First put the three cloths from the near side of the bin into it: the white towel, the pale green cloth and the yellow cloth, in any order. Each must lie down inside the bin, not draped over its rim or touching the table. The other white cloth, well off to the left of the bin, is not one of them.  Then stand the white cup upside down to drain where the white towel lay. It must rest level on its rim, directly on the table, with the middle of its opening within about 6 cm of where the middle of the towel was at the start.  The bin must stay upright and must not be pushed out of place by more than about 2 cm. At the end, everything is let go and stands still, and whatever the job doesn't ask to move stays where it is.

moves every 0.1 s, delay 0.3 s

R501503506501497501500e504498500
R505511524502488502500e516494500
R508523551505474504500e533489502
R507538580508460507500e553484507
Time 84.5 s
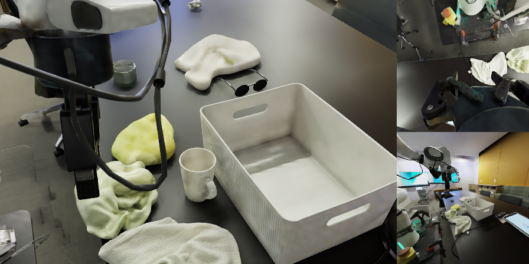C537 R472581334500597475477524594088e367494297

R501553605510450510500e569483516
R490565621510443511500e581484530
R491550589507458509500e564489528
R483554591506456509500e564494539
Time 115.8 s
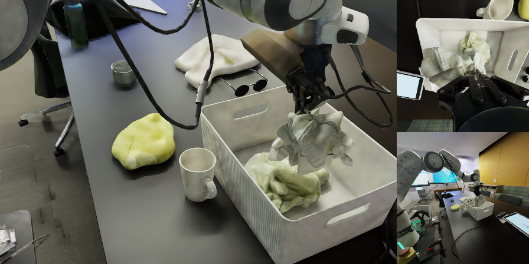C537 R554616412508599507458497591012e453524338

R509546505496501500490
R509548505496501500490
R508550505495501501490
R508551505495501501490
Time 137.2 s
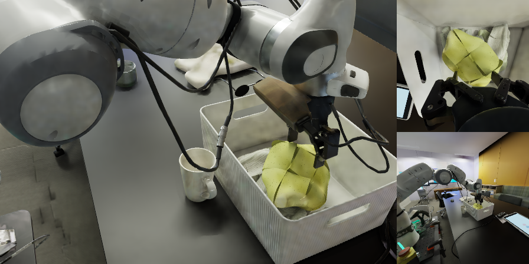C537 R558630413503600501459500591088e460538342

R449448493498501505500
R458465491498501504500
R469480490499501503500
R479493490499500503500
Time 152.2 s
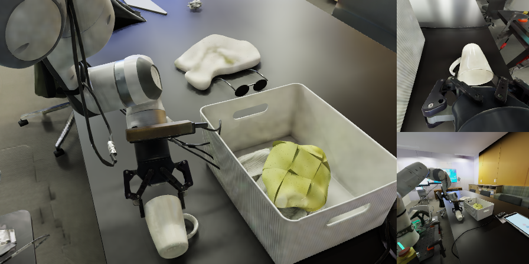C537 R485663391520564426405495470083e441535362

R514500503499498494490
R511500503499499495490
R507500502499500496490
R504499502500501497490
hold
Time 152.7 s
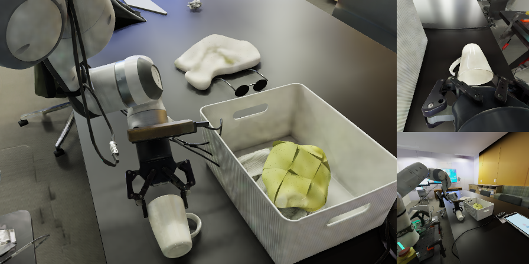C537 R488663392523563426405497468083e441535362

R500498499
R499498498
R499499498
R499499498
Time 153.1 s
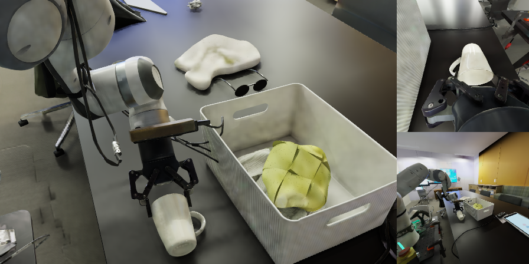C537 R489664393524563426405499468083e440536363

hold
hold
R499500499500500500514
R499500499500500500506
R499500499500500500506
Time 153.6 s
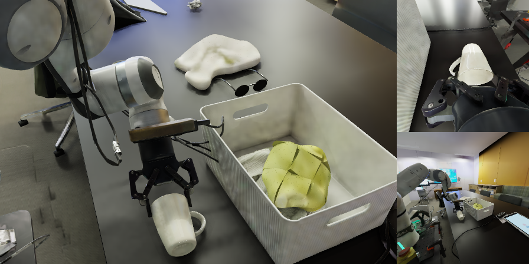C537 R489663392524562426405500469083e440536363

hold
hold
R499501501
R499501501
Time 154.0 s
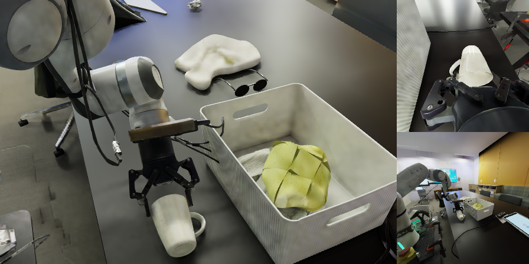C537 R489663392524562425405500469088e440536363

R499501501
R499501501
R499501501
R499501501
R494490513504499501500
R490479525506499502500
R490472523513500505500
R492470516518500508500
R497475500522501510500
R500480485524501512500
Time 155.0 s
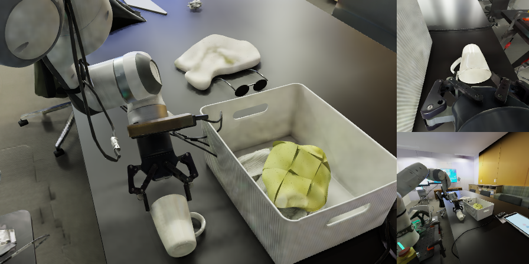C537 R487660397525566429405502468088e440532361

R501485475524500513500
R499488471524499513500
R498490469524499512500
R497492470524499512500
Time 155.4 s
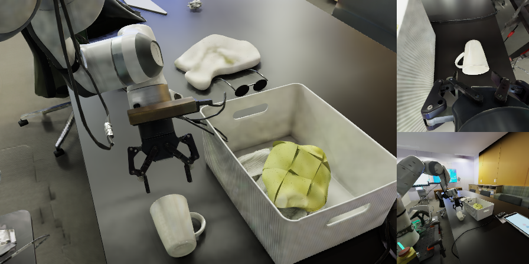C537 R489653399519584449405503469088e440519350

R497493470524498511500
R498494470524498511500
R499494471525498510500
R501494472525498510500
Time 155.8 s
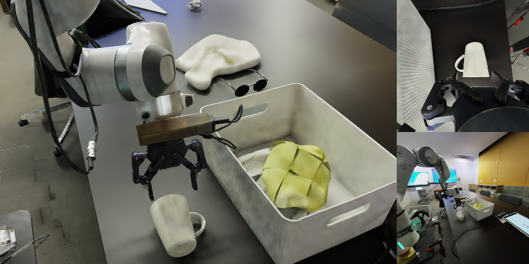C537 R491653393511594469405501470088e440510337

R502494473525498509500
R504494474524498509500
R505496475524498508500
R506498477525498508500
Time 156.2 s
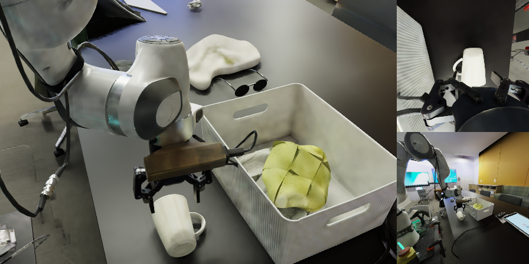C537 R492652385500600498405499470088e440504322

R506501479525498507500
R507506482526498507500
R508510487526498507500
R508510493524499507500
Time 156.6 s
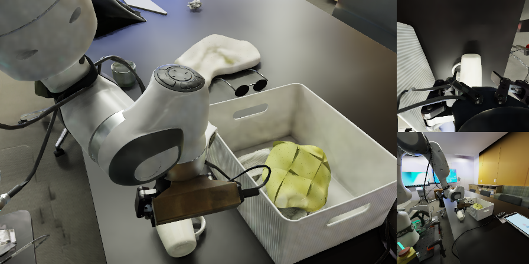C537 R492652377493598518405499470088e443504309

R509509499522499506500
R508505506517499504500
R508503509516500503500
R510501509515500502500
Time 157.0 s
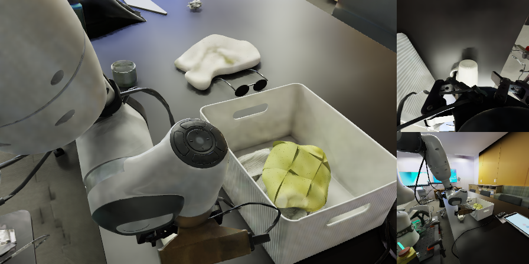C537 R493655370486592536405498469088e448508293

R512500506515500502500
R514500503515500503500
R514501502515500503500
R512499504512500502500
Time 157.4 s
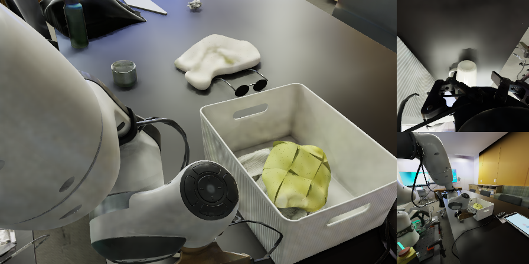C537 R492656370483587546405498469088e452515282

R510498506509499502500
R509496508507499501500
R509495507505498500500
R509495506504498500500
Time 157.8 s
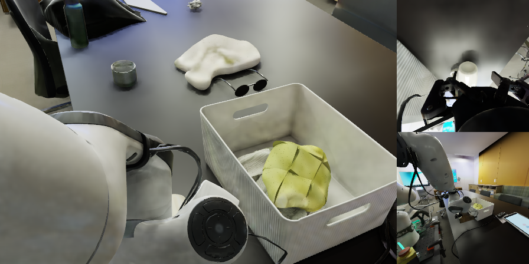C537 R493658368482582554405499470088e454520274

R509495504503498500500
R508497503503499500500
R505498502
hold
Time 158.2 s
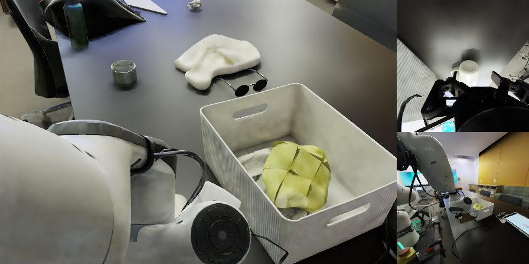C537 R494657370482581555405500469088e454522273

hold
hold
hold
hold
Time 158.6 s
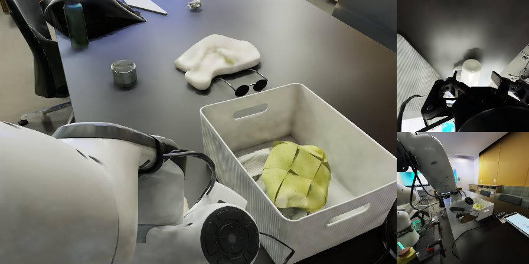C537 R496656370481580557405500469088e455523272

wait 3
R498509504
R496516508
R495521511
R496523512
R499522512
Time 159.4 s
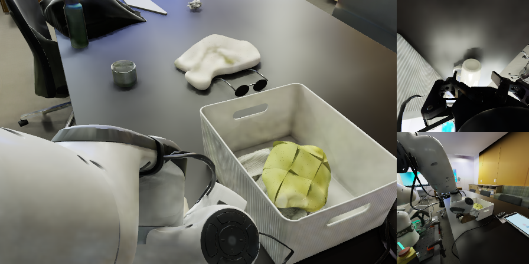C537 R495657371481580557405500468089e456524272

R501520510
R503518508
R503516507
R503516506
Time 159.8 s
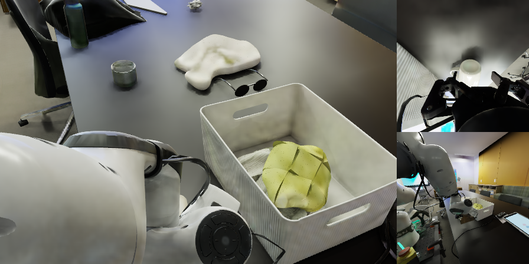C537 R493661374480579557405499468089e458526274

R503516506
R503515506
R503513504
R503511503
